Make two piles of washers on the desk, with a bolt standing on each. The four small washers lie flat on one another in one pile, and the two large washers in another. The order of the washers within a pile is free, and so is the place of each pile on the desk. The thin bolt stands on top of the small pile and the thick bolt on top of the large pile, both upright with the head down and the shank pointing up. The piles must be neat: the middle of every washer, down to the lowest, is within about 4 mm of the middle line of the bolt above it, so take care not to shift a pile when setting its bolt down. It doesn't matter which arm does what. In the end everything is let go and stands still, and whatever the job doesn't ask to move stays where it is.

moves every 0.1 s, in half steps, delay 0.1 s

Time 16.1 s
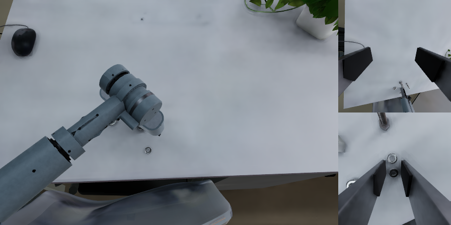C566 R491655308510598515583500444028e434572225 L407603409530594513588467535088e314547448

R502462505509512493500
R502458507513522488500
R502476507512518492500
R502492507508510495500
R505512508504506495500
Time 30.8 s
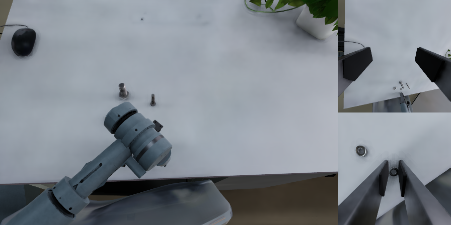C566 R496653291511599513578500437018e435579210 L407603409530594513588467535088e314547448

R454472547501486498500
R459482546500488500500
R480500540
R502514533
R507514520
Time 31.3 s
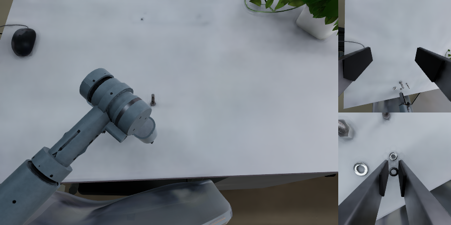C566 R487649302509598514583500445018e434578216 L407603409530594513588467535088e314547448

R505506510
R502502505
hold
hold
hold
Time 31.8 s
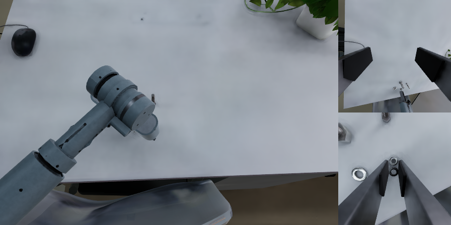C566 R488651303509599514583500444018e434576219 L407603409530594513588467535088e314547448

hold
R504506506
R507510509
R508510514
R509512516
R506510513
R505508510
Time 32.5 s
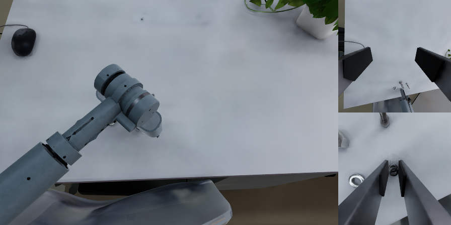C566 R490653306510599514583500444018e434573222 L407603409530594513588467535088e314547448

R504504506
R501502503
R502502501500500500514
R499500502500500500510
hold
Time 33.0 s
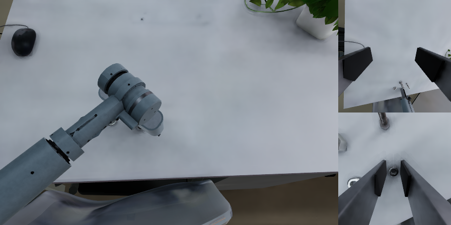C566 R491654307509599514583500444027e434572224 L407603409530594513588467535088e314547448

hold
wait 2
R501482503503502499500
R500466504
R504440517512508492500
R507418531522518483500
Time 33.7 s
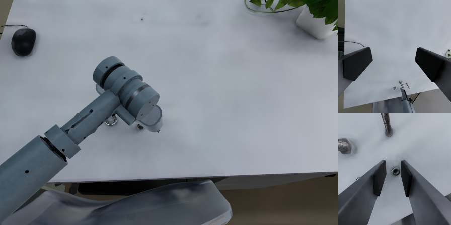C566 R491648310512598517582500443028e434572224 L407603409530594513588467535088e314547448

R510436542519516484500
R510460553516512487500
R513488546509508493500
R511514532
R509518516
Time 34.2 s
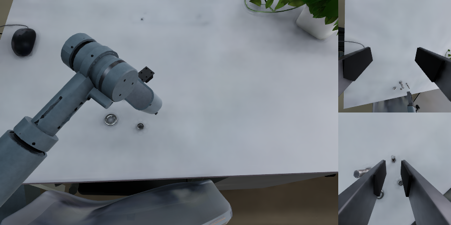C566 R494637321525593528575500434028e432575222 L407603409530594513588467535088e314547448

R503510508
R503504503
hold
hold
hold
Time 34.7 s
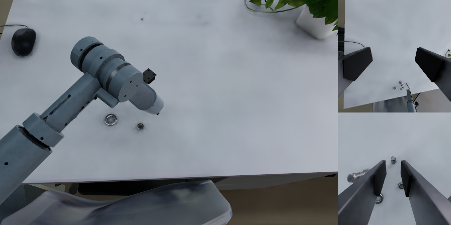C566 R495640321524593527575500434028e432573225 L407603409530594513588467535088e314547448

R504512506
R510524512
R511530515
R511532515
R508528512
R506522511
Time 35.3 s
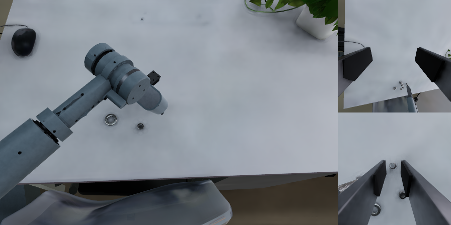C566 R498647324525593527575500434028e432571229 L407603409530594513588467535088e314547448

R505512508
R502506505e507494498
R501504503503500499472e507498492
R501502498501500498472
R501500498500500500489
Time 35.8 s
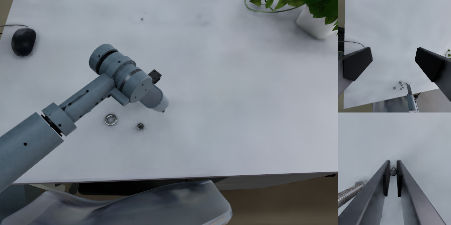C566 R498648327525593529575500434009e432568231 L407603409530594513588467535088e314547448

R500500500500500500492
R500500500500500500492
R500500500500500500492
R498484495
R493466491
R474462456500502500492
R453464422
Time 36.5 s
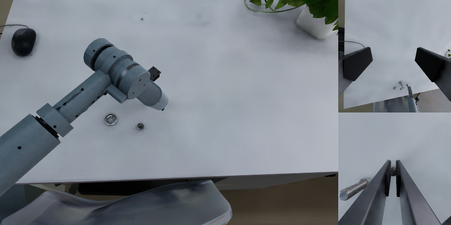C566 R497643325525592529575500434008e433571227 L407603409530594513588467535088e314547448

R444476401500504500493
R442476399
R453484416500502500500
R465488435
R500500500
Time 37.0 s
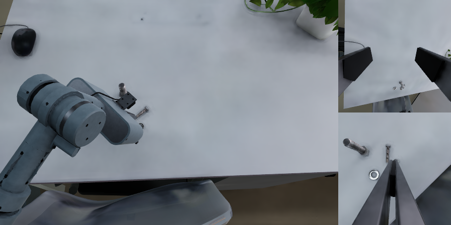C566 R484636302526593528573500432000e431585203 L407603409530594513588467535088e314547448

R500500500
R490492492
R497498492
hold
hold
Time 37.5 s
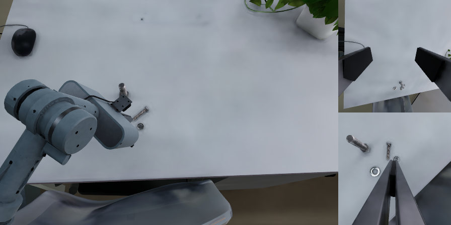C566 R483635301526592529573501432000e430587201 L407603409530594513588467535088e314547448

hold
R506504513
R511508528503500497500
R516516547517506483515
R520526559528510472515
R512540552528508472514
R514540548525508473507
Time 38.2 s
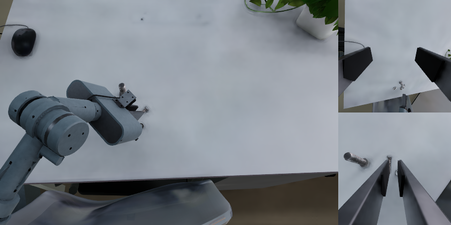C566 R489640311541583539569500428017e425591201 L407603409530594513588467535088e314547448

R504544527515504484500
R495544509504500495500
R497528501
R498514499
R500506500
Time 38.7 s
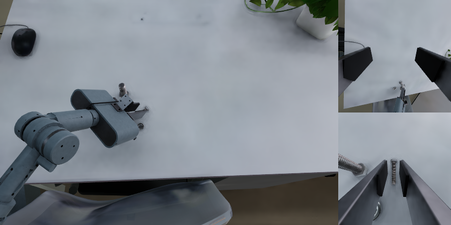C566 R489649316549574545568500426022e417596199 L407603409530594513588467535088e314547448

hold
hold
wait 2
R500508500
R500516500
R500520500
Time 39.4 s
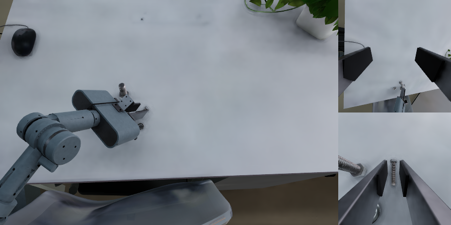C566 R490650316550574545568500426022e417596199 L407603409530594513588467535088e314547448

R500520500
R501514498
R499510497
R498506499500500500477
R500502500500500500477
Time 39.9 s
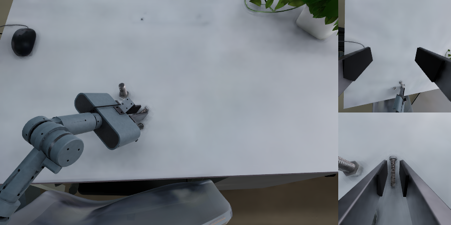C566 R490654316550574545568500426015e417596199 L407603409530594513588467535088e314547448

R500500500500500500492
R500502500500500500493
R500500500500500500493
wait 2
R502488501500504504493
R503476499503508508493
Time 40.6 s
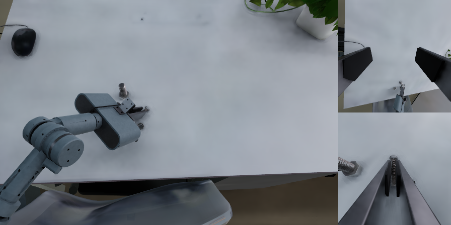C566 R490654316550574545567500426008e416596200 L407603409530594513588467535088e314547448

R504470500512524526493
R504470500519540546493
R505470504522550554493
R506472502523554558493
R506474502525554559493
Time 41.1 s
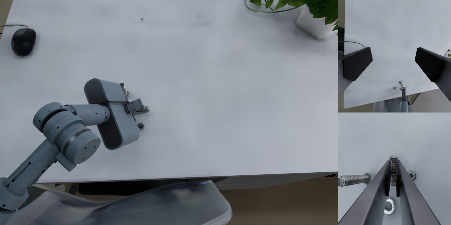C566 R490648315535584542534530411008e416594208 L407603409530594513588467535088e314547448

R507476503525554559493
R507478503525554559493
R509476504525554559493
R512480502524554561493
R515480501524554561493
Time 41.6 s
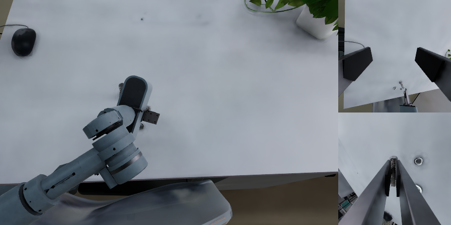C566 R492642315510586550464550421008e418589219 L407603409530594513588467535088e314547448

R519486501525554559493
R522490500525554559493e522484504
R522498498525552559493e522488498
R526506495523552558493
R520514497520548555493
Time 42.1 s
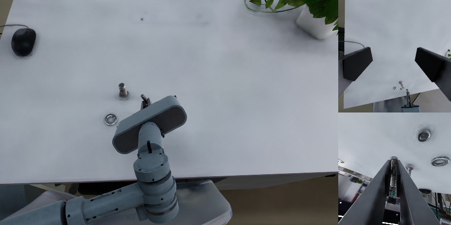C566 R496640316493572569410526464008e422584224 L407603409530594513588467535088e314547448

R513520499520544548493
R509526499513526528493
R504530500505510510493
R503524499e509502486
R500514500e509502486
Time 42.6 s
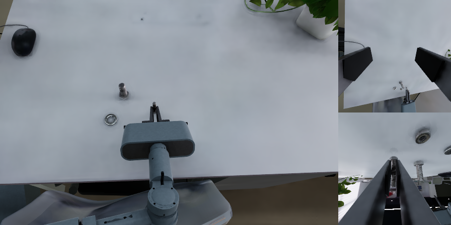C566 R499646315494562578400500491008e423584224 L407603409530594513588467535088e314547448

R501506498
hold
hold
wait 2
R500506500
R500514500
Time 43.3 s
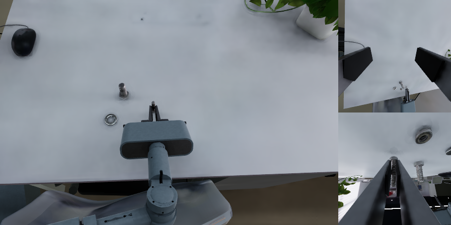C566 R499647316493562578400500491008e424584223 L407603409530594513588467535088e314547448

R500516500
R500514500
R500510500
R501506498
hold
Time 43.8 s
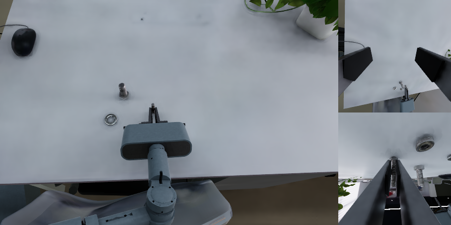C566 R498651316493562578400500491008e424584223 L407603409530594513588467535088e314547448

R500502500
R500502500500500500524
R500502500500500500524
R500500500500500500513
Re505502491
